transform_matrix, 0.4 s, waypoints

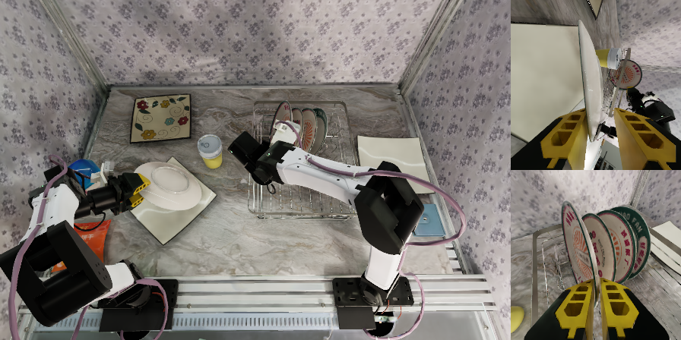R 362 -89 154, 75 -38 -54, -45 -89 0, 5. L 245 291 146, 52 -72 -46, 30 -34 89, 29. Camera -111 -4 852, 50 0 -87, -1 -100 -1
right matrix: 0.487 -0.448 0.749 0.362 -0.243 -0.894 -0.377 -0.089 0.839 0.002 -0.544 0.154; gripper: 0.005
left matrix: 0.796 0.302 0.525 0.245 0.604 -0.343 -0.719 0.291 -0.037 0.889 -0.456 0.146; gripper: 0.029

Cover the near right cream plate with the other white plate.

right matrix: 0.498 -0.448 0.743 0.362 -0.189 -0.892 -0.411 -0.091 0.846 0.065 -0.529 0.190; gripper: 0.000
left matrix: 0.764 0.521 0.380 0.237 0.642 -0.561 -0.523 0.311 -0.059 0.644 -0.763 0.082; gripper: 0.071
